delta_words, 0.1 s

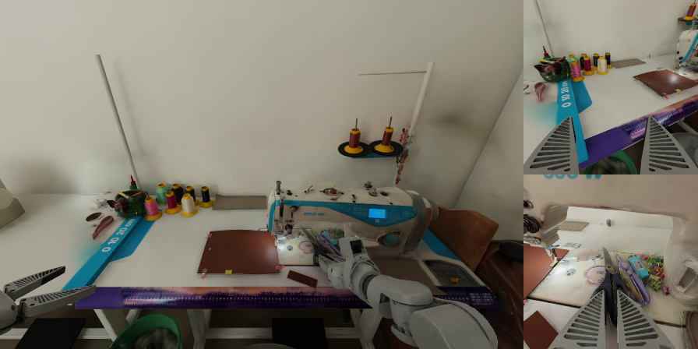R 207 559 495, -15 56 82, 98 0 18, 17. L -466 473 351, 37 47 80, 91 0 -41, 119. Base. Camera 582, 0 45 89, 100 0 0

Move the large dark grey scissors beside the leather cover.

R right 1 up 8 near 3 tipaway 0 close 17 L right 0 open 1 B500500500
